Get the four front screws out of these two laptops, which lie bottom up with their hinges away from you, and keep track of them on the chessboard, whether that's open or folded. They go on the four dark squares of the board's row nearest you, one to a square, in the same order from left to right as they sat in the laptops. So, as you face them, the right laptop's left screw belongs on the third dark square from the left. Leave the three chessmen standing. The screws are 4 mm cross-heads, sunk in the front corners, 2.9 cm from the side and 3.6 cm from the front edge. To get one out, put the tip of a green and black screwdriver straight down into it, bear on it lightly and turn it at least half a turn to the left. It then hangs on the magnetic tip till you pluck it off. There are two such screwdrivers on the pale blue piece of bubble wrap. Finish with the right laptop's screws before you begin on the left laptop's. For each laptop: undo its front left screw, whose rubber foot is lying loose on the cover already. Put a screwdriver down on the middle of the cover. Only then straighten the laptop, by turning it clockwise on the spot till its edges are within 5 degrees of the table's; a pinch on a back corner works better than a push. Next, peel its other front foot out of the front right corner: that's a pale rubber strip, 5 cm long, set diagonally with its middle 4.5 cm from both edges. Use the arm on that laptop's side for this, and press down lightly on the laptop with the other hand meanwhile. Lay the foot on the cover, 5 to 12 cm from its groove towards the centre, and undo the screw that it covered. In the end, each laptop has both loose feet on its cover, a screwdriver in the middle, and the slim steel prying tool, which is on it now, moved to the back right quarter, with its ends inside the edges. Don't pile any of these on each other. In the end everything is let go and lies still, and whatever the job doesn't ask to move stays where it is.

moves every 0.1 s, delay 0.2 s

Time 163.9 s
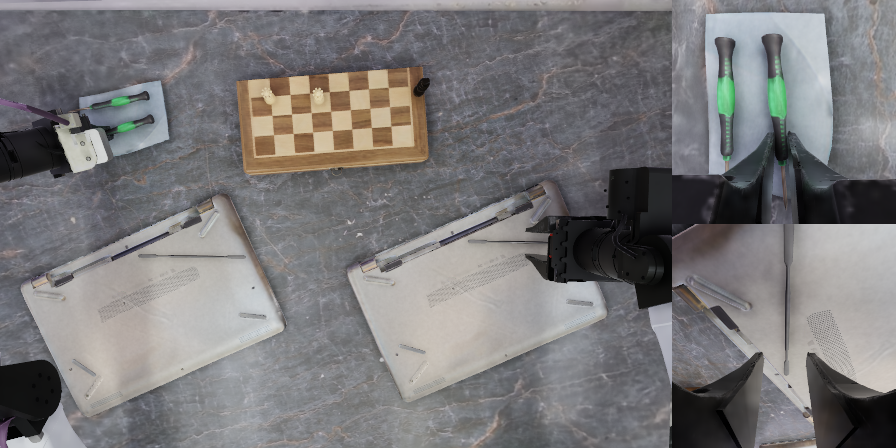C592 R573674235505600501499501400034 L414680279564568534523526406009

R462482529527462504500 L502479492498500500491
R448472533535454504500 L502471493
R441464537540449504500 L502462495
R440461536542448503500 L509457498505502500491
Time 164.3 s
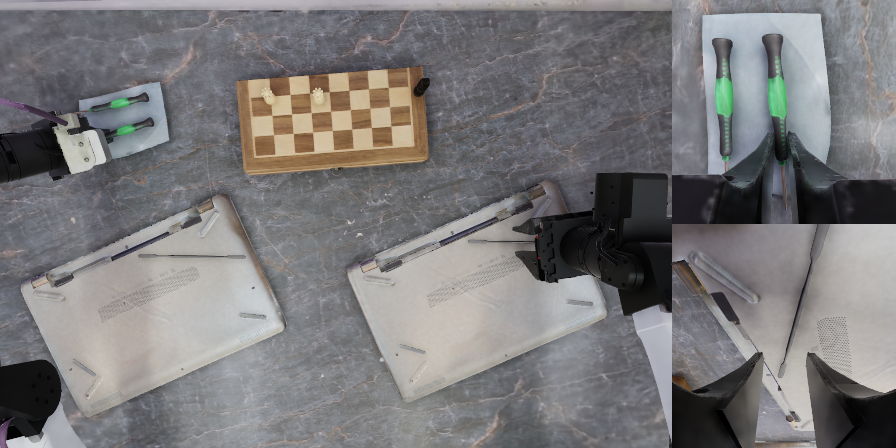C592 R568676237502599511520510402034 L414679278565569532523523405009

R440460536543448502500 L516459499507504499491
R439461533544449501500 L536466492508509498491
R438460531545449501500 L553458489513513497491
R437457528547449500500 L572451483518516496491
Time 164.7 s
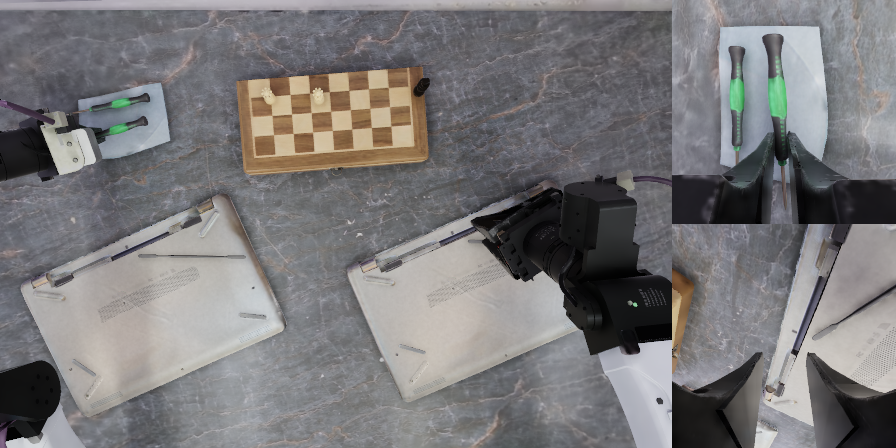C592 R552671243487592538559538428034 L414674277565569532523523405009

R436454527549449500500 L586445483524518495491
R436452524551450499500 L589449481528518496491
R436450521552451499500 L585457481530516497491
R437450517554451499500 L581467478530514499491
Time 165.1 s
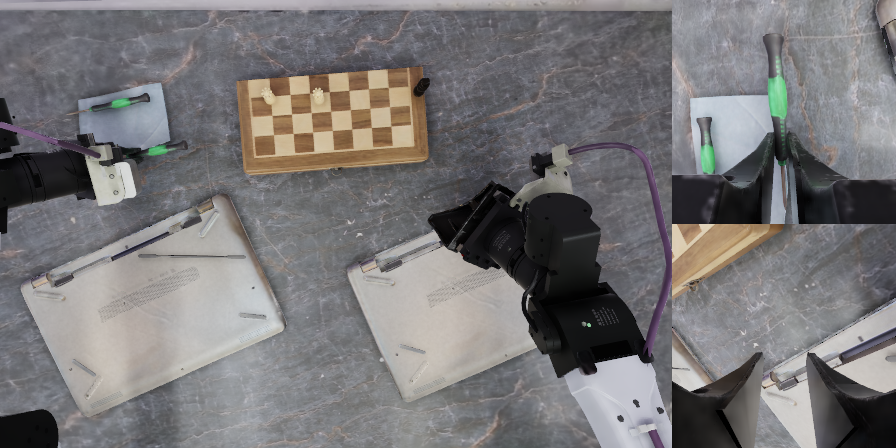C592 R535668247464576554580555476034 L433670269571566526510527404009

R437449513555452499500 L579472477530513500491
R439452507556452498500 L579472474531512500491
R440456502556452498500 L577471471531510500491
R443465493555452497500 L569469467530509498491
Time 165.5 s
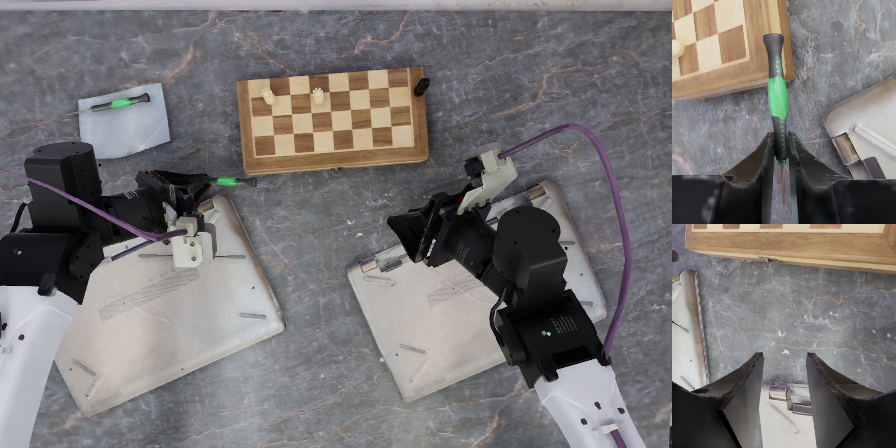C592 R519662250440555558579552532034 L458667258576560525494545411009

R446475487553453497500 L562466465528508495491
R452489480548456497500 L544469471521505495491
R457497476543459498500 L530473477515503495491
R468499480533469499500 L516477490510500496491
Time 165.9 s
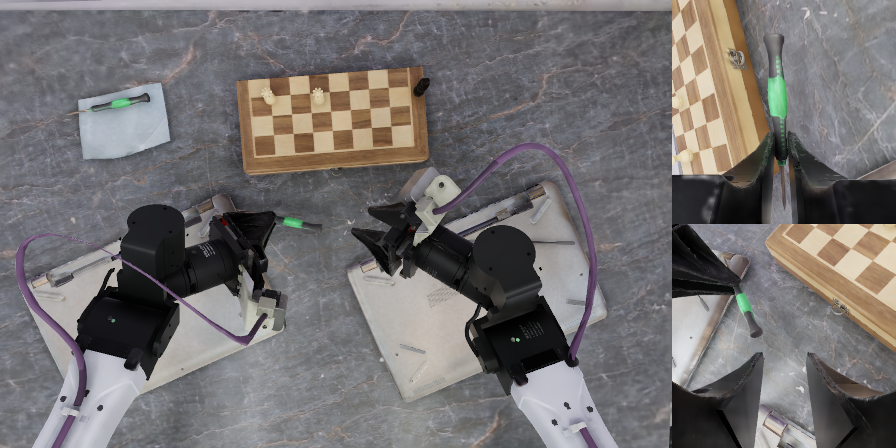C592 R504656247419534547557527578034 L480666244579555525481562424009

R476497484524477501500 L507481497508498497491
R483492491516485502500 L504483500506497498491
R487489495512489503500 L503484500505497498491
R489489497509492503500 L503484499505497499491
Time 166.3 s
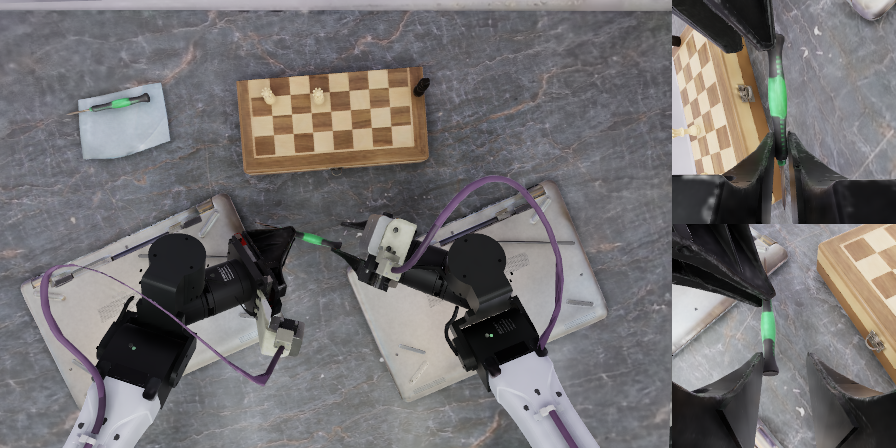C592 R497659241409528532535506594034 L485663240582552526480567429009

R489490497508493503500 L503485498505498499491
R490490497507494503500 L503485499504498499491
R490491497506494503500 L502489500503499499491
R491492498505495503500 L500497501
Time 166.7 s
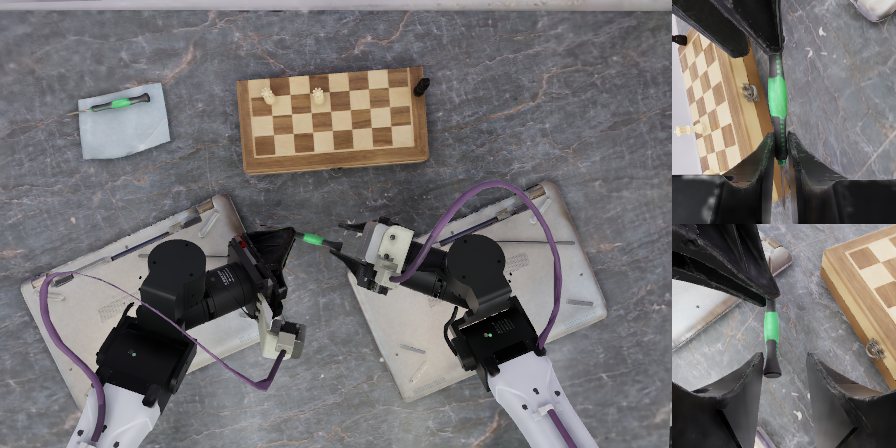C592 R497659240408526530532502595034 L486661240581551528481569430009

R494494499504496502500 L499503500
R497496500502498501500 L499505499
R499496501 L500504499
R500497502 L500503500
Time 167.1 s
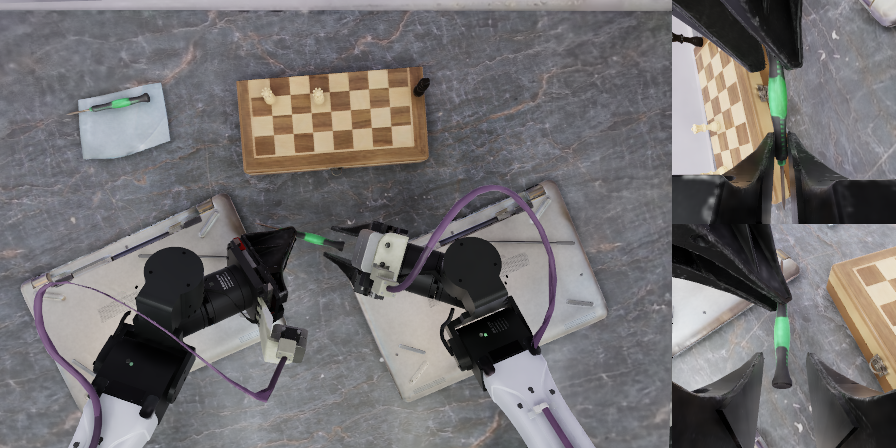C592 R494657239406522526527499596034 L486658240581549530482571432009

R500498502 L500503500
R500497502 L500503500
R500498502 L500503499
R500498502 L500503500
R500498502 L500503500
R500498502 L500503500
R500498501 L500503500
R501500501 L500502500
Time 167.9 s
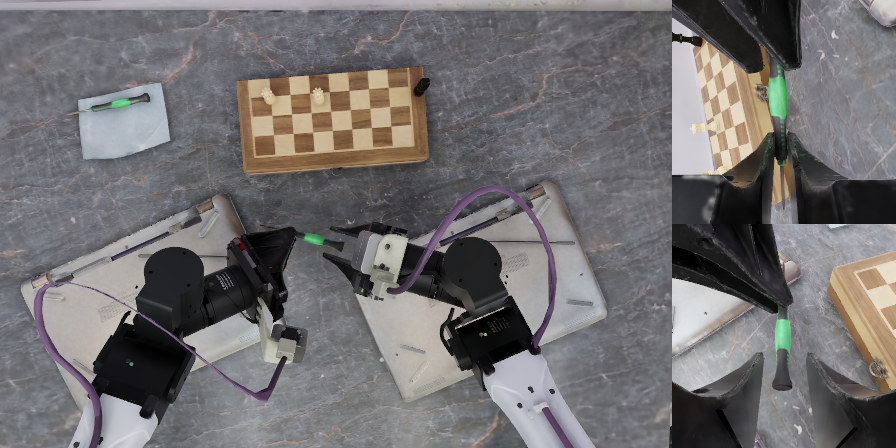C592 R494657239406522526526498596034 L486658240581549530482571432009

L500502500
L500502500
R499501501 L500502500
R498501502
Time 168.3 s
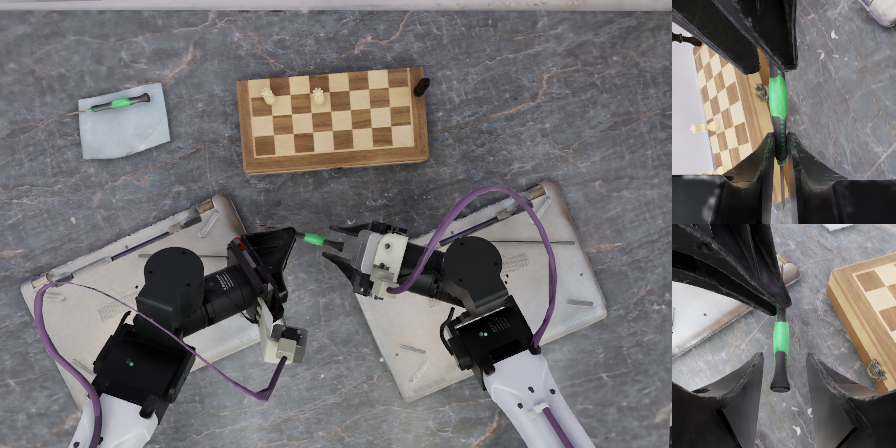C592 R494656240406522526526498596034 L486659240581550530482571432009

R494503503501501500500
R490506504
R486510504
R485510505 L501498501
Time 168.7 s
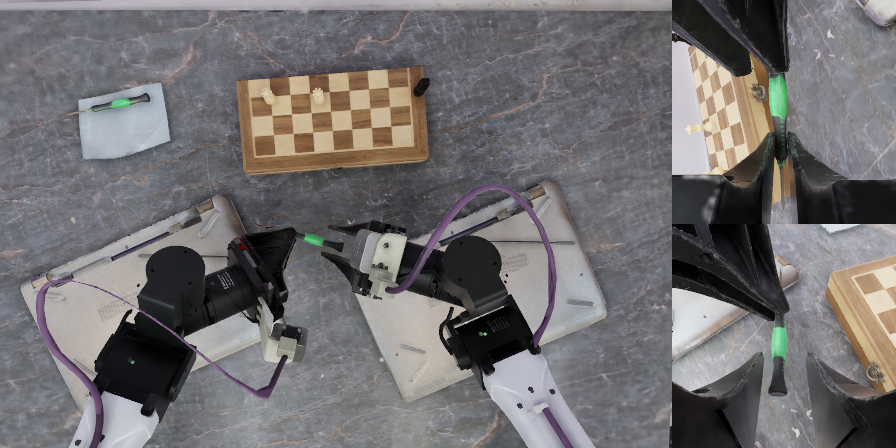C592 R493657240406522526526498597034 L486659240581550530482570431009

R485507506 L501498501
R486505507
R489503507501501502500
R492502506
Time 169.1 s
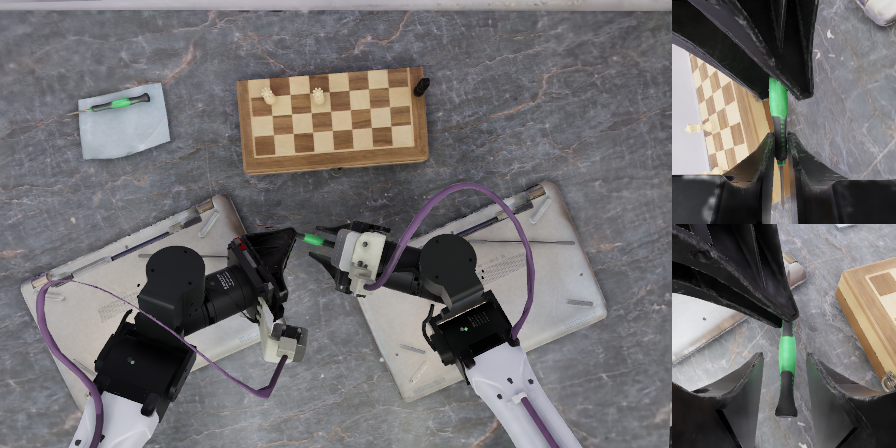C592 R489660239406524525525498597034 L486659240581550530482570431009

R496500505
R498498504 L501498500
R498497503
R498497503
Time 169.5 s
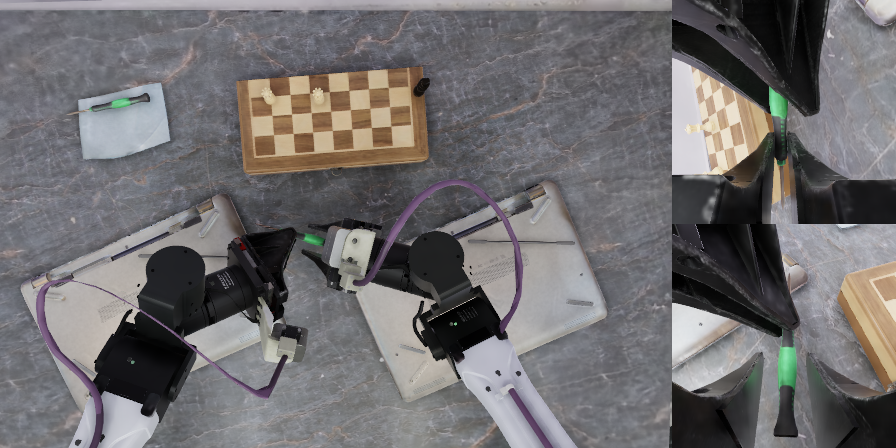C592 R486662240406523524525498597034 L486660240581550530482570431009

R499498503
hold
hold
hold
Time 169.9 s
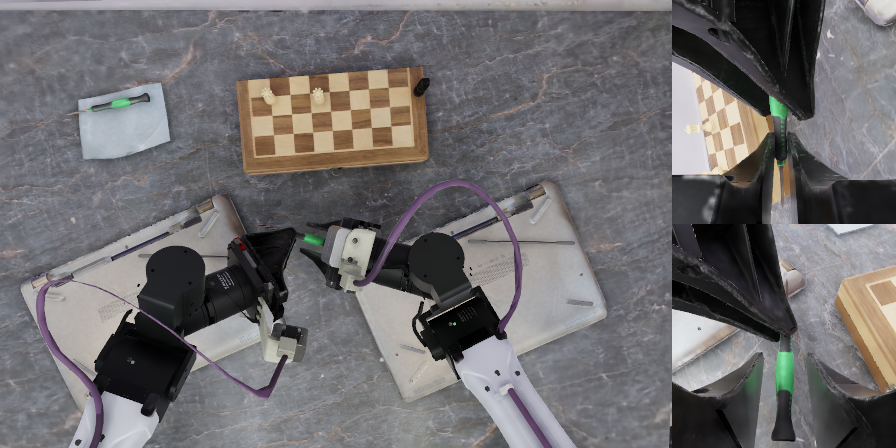C592 R486661241406522525525498597034 L486660240581550530482570431009

hold
hold
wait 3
R500501499500500499466
R500501499500500499467
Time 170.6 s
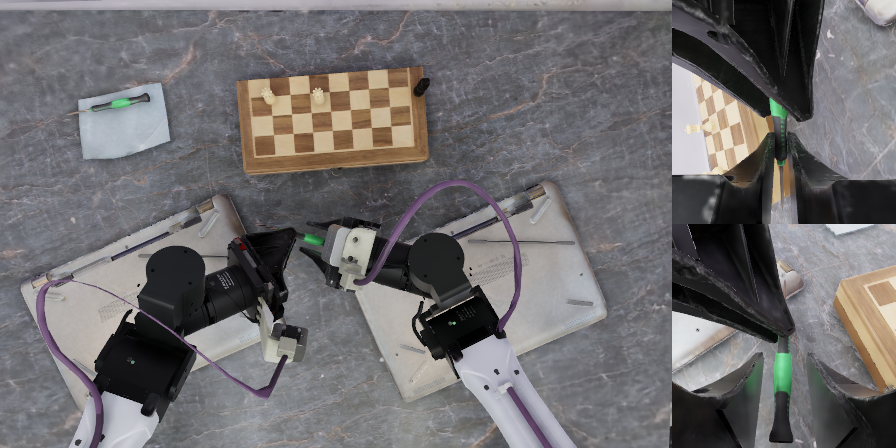C592 R486661241406522526526498597034 L486660240581550530482570431009

R500500499500500499478
R500500500500500499489
R500500500500500499489
R500500499500500499489
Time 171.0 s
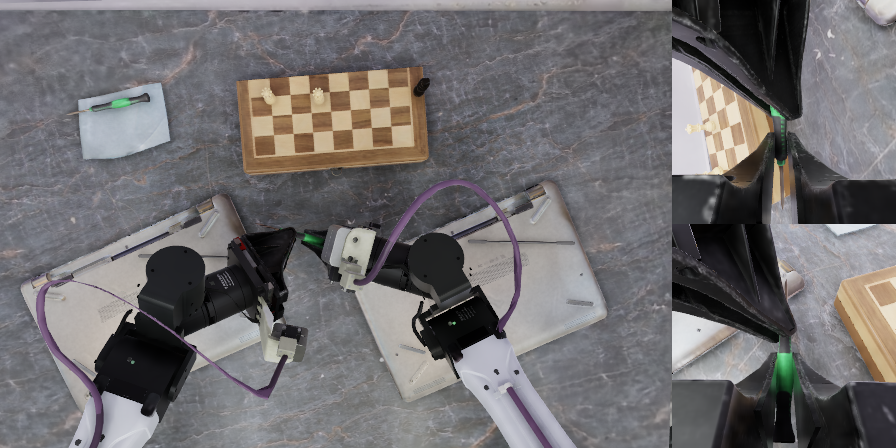C592 R486661241406522525526498597012 L486659240581550530482570431009

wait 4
L500499500500500500522
L500499500500500500522
L500499500500500499520
R500497500
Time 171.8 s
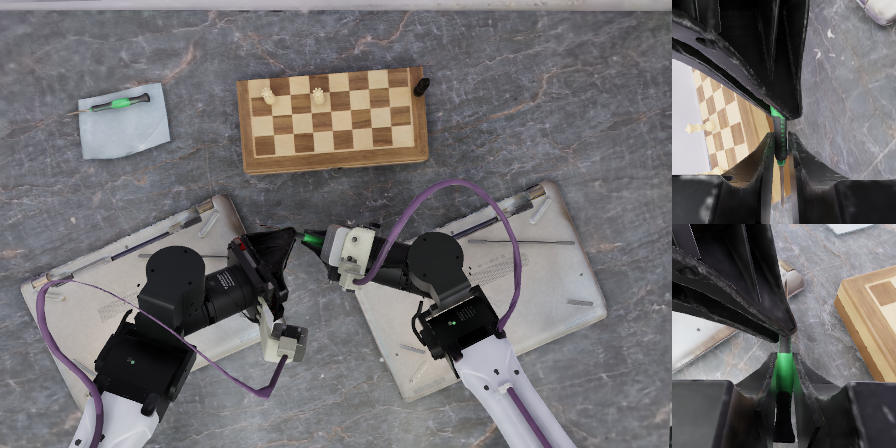C592 R486661241406523526526498597012 L486659240581550530482570431019

R500496501
R500495501
R500495501
R500495501 L497500498
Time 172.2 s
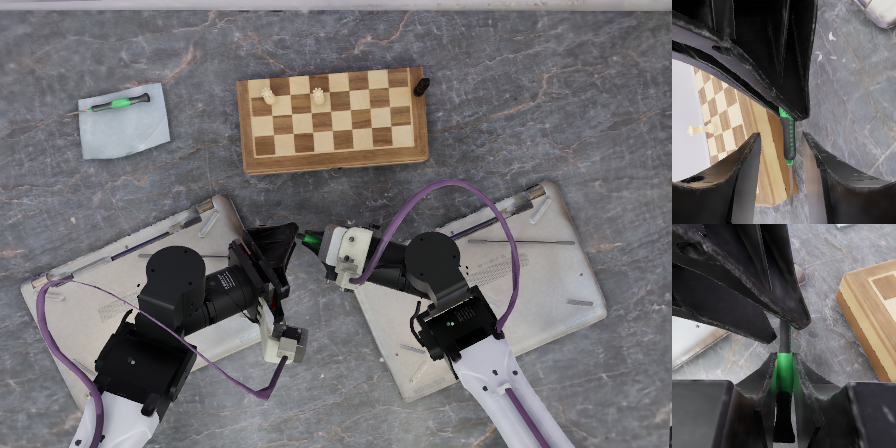C592 R486662240406524526526499596012 L486659240582550529482570431030

R500496501 L495499495499500501500
R501497501500500501490 L490495490
R501500500498501501490 L485490486
R506505495491504498490 L482486483
R511509490484507496490 L482488481
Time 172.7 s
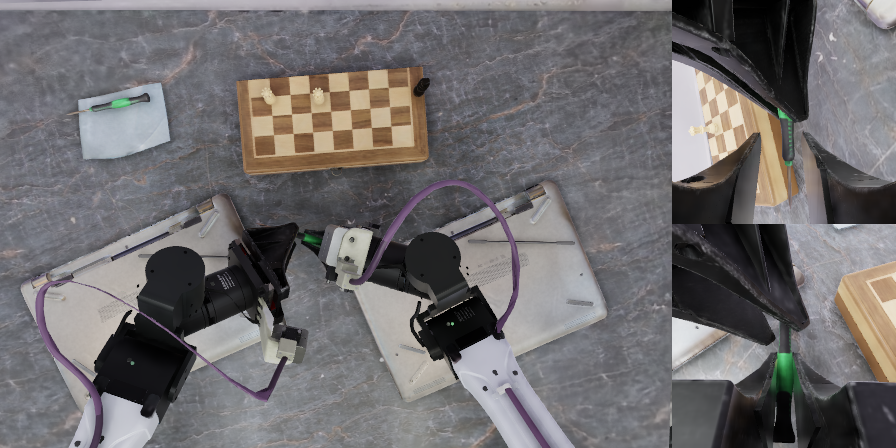C592 R486662241406523526526498596012 L486658239582549529482571432030

R522511478470514491490 L482496483496499501500
R532511466459520486490 L483502485495499502500
R541507454451526482490 L489504485493499498500
R547508445447530479490 L493502486491499494500
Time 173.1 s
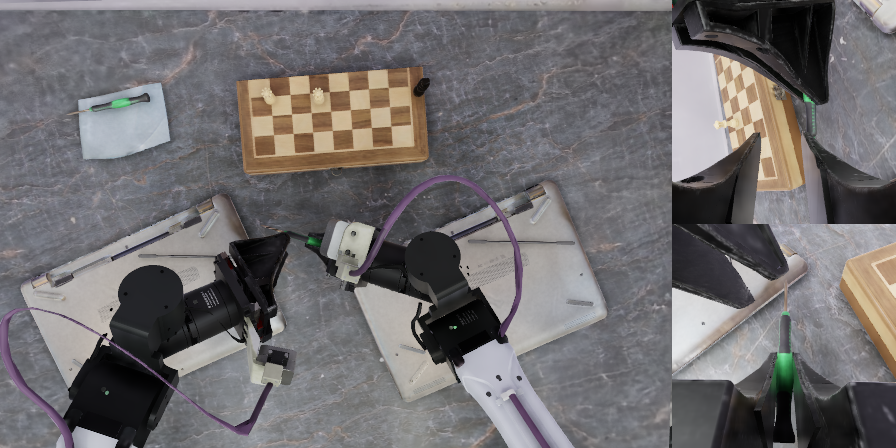C592 R489662238410532529534512593012 L484650236583547530483573434030

R550510438445533477490 L503504482483500484500
R550510435444534476490 L511505479476499475500
R548505433446534475490 L517513472466501469500
R547499432448535475490 L521520467460504466500
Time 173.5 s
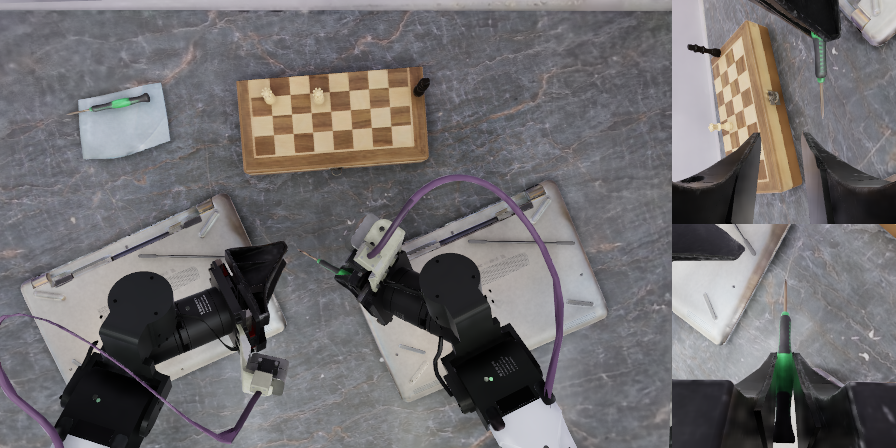C592 R502660225426560531561538570012 L485649233588540526490569428030

R546497428450535474490 L520528465456506469500
R546496424451534472490 L516534464454508473500
R544497424452534471490 L512534465457509479500
R542498425454533469490 L509530467461509483500
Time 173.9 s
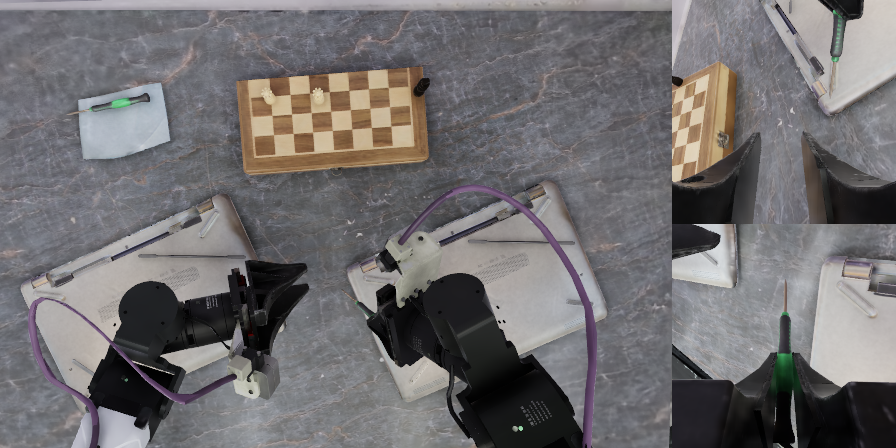C592 R512658212446581522582545535012 L491656225597521514503544410030

R539505429457532468490 L505528474469507490500
R537510433460530467490 L501527480476504495500
R530517444466524471490 L498517487485501498500
R525522456472519475490 L497512491490500500500
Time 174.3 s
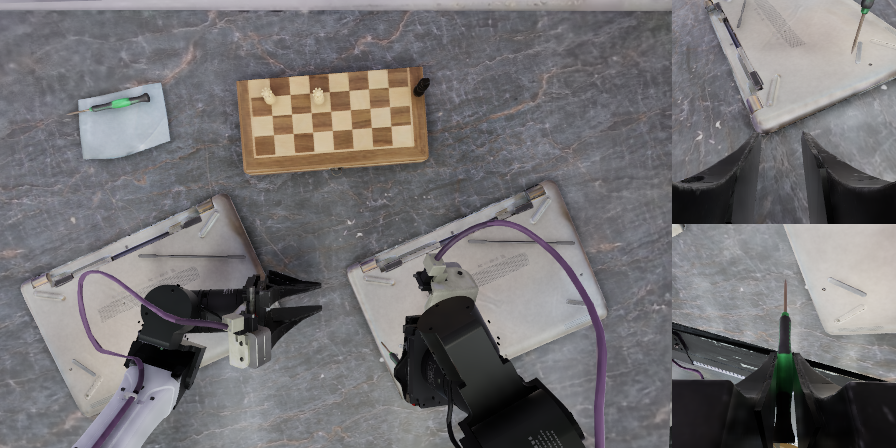C592 R523656193473596499596527492012 L494668217600506500500507400030

R519522469480512481490 L497510493492499501500
R515522476485506486490 L497511495493498502500
R514519478488503489490 L497512495494498502500
R513517479488502490490 L497512496494498502500
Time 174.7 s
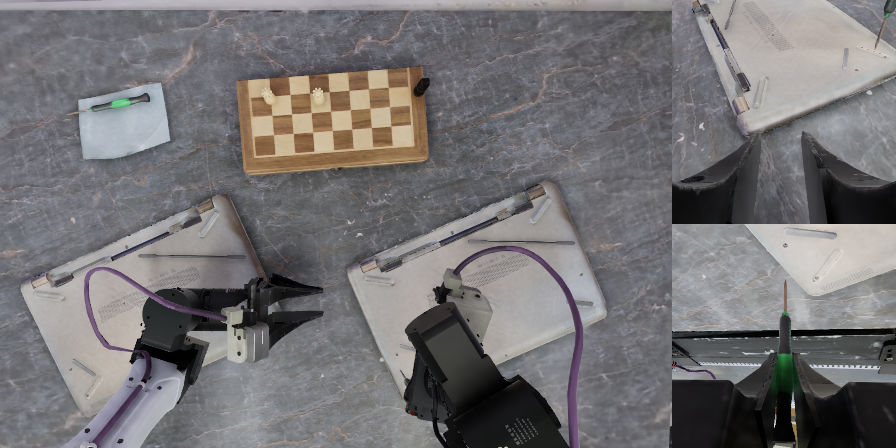C592 R526659186485598489597512477012 L495668216600504499498505400030

R512514482490502491490 L497511496494498502500
R511512484491501492490 L498510498496498501500
R511512484491501492490 L499507500497498501500
R511511484491501492490 L499504502
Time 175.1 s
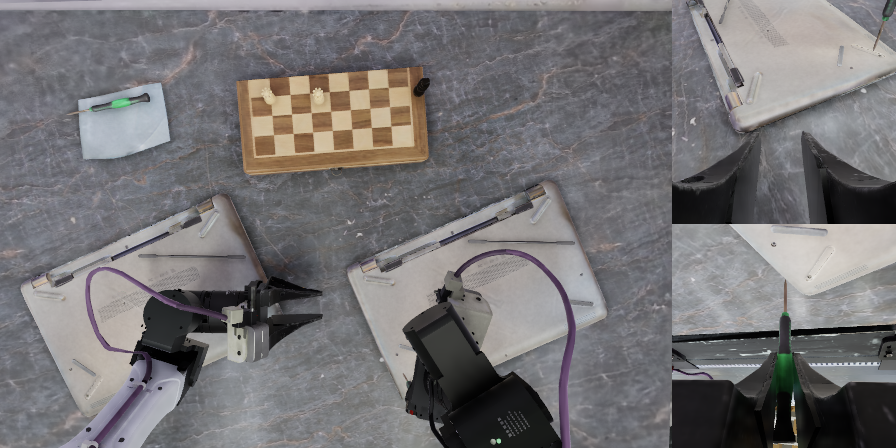C592 R527661185487598486596510476012 L494669214600504499498501400030

R511511484491501492490 L500500503
R510509485491501493490 L500499503
R509505488493500494490 L500499502
R506501492496500497490 L500499502
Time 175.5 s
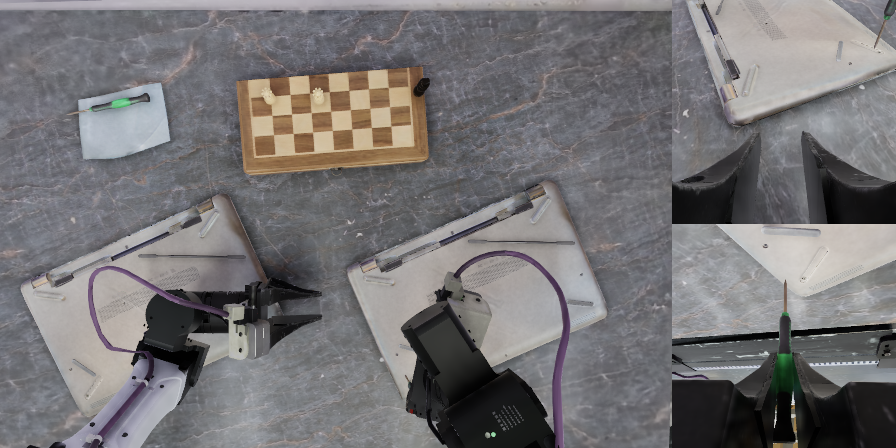C592 R528664183491598482597505475012 L494671214600505500500498400030

R503499495
R501499497
hold
R499498501
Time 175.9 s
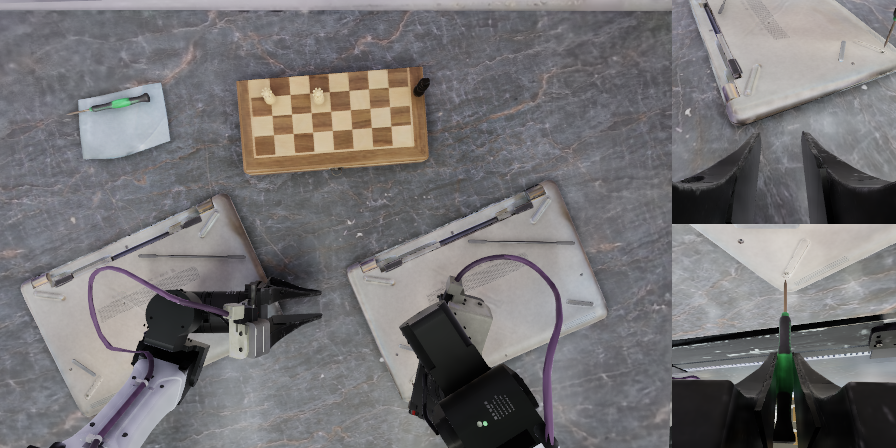C592 R530664181494598479597501475012 L494671214600505500500498400030

R499498501
R499498501
R499498501
R499498501
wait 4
R500500501
R500502501
R500504501
R500505501
R500505502
R499503503
R499503503
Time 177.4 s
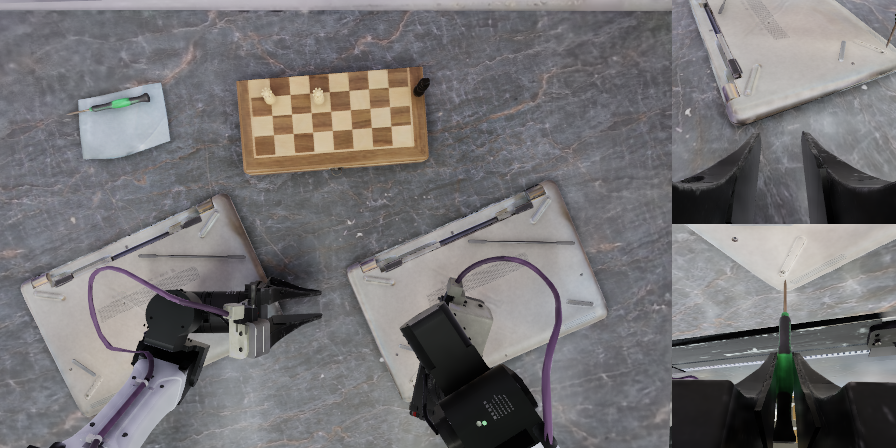C592 R530665180494597478597500475012 L494671214600505500500498400030

R499503503
R499503503
R499502502
R500501502
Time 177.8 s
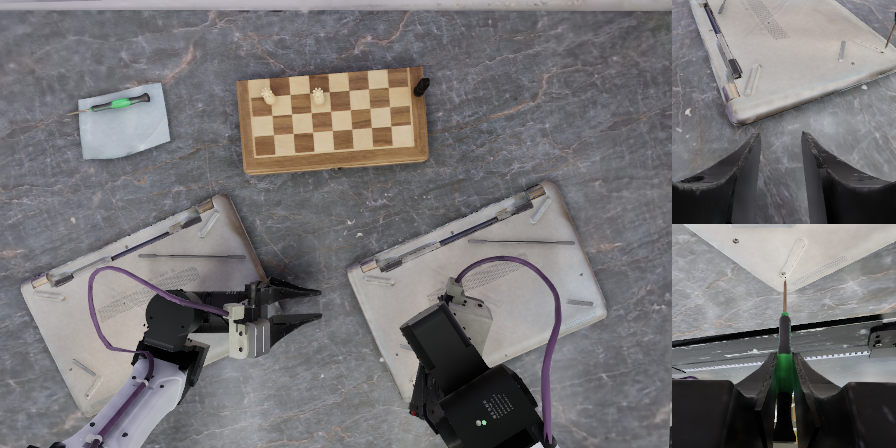C592 R530665180494597478597500475012 L494671214600505500500498400030

hold
hold
hold
R501501500
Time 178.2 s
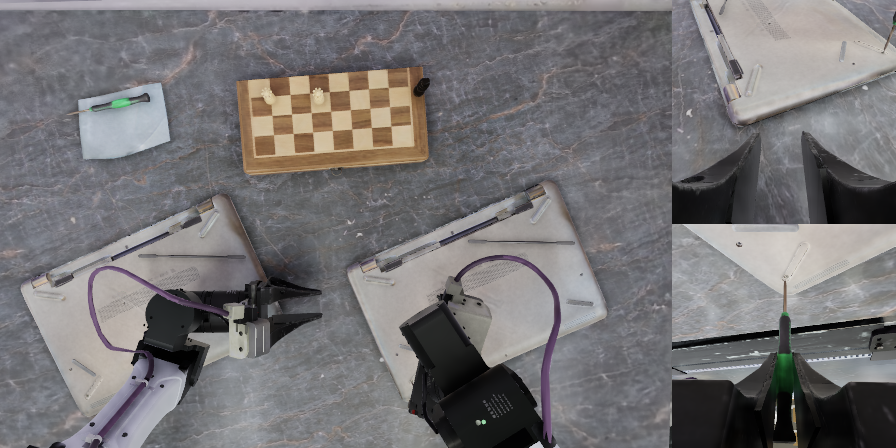C592 R530666181494598479597501475012 L494671214600505500500499400030

hold
R501502500
hold
R500502501
R500502500
R500503501
R500504500
R500504501
R499505501
R500505501
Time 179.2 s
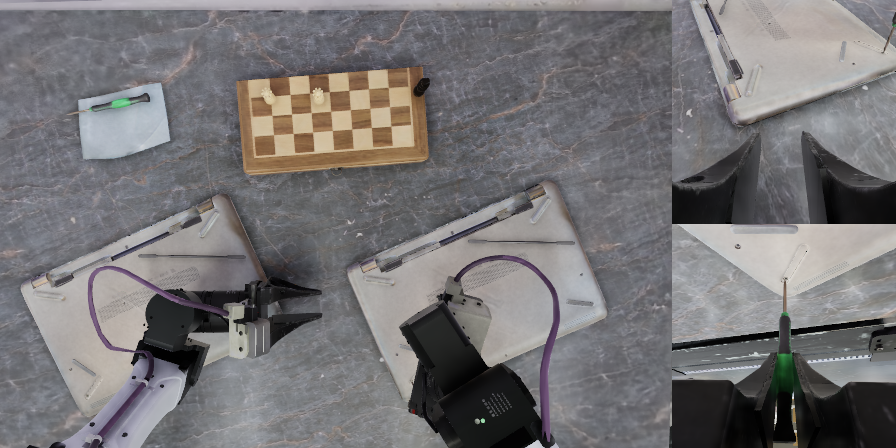C592 R530666181494598479597501475012 L494671214600505500500499400030

R500505501
R500505501
R500505501
R499505501
R499505501
R499505501
R500505501
R500505501
R500504500
R500504500
R500504500
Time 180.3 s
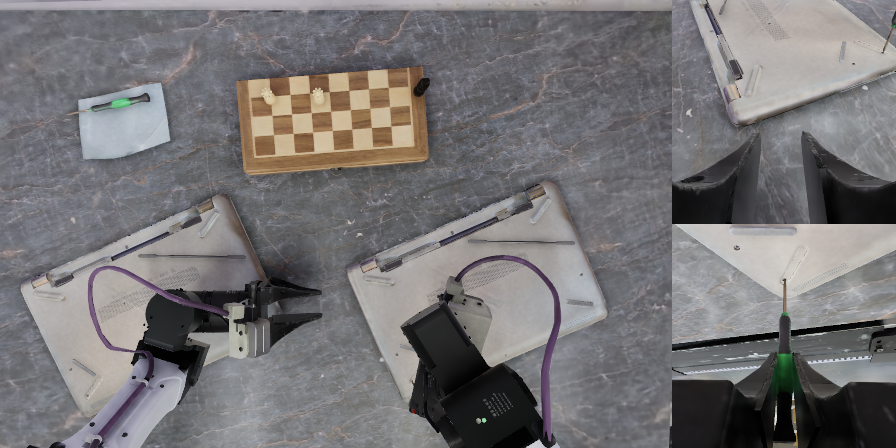C592 R530666181493598479597501474012 L494671214600505500500498400030

R500504500
R499504501
R499504501
R502504500499491499490
R505504498499482499490
R505503499499466499490
R505503500499454497490
R504503501499445496490
R504503502500442496490
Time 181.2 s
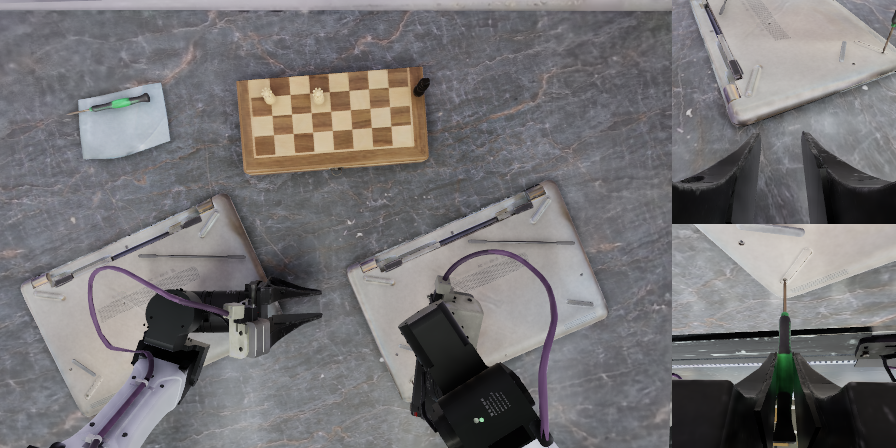C592 R530666181494598479599504490012 L494671214600505500500499400030

R504503503500441497490
R503503505500441497490
R502503506500440497490
R501503507500440497490
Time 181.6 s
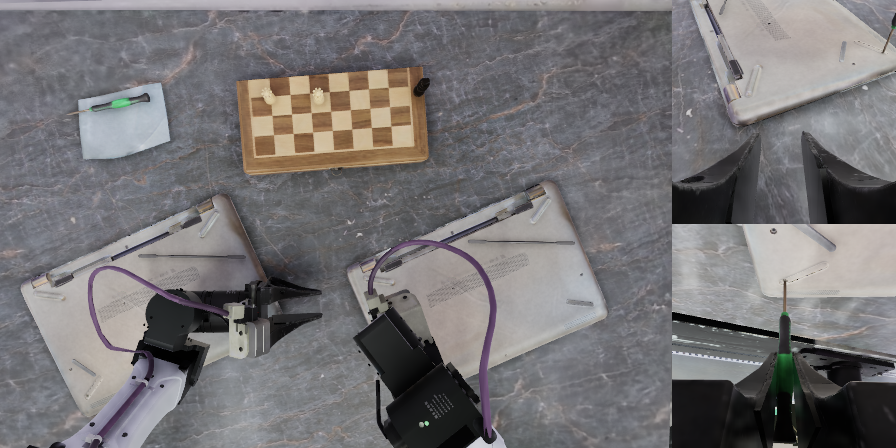C592 R531667181507598481588503548012 L494671214600505500500499400030

R500503508501440497490
R498503508501440497490
R497504509501440497490
R497504509501440498490
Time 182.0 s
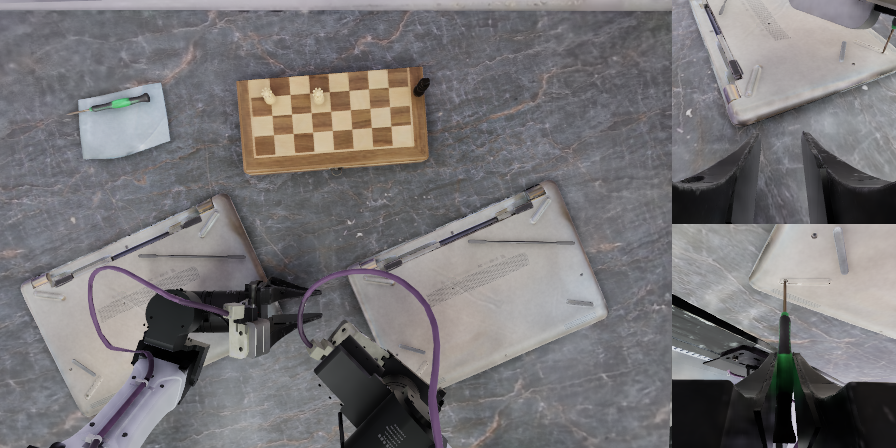C592 R530667181516598488555502584012 L494671214600505500500498400030

R497503508501440498490
R496503508502441499490
R495503508502440499490
R494503508502440499490
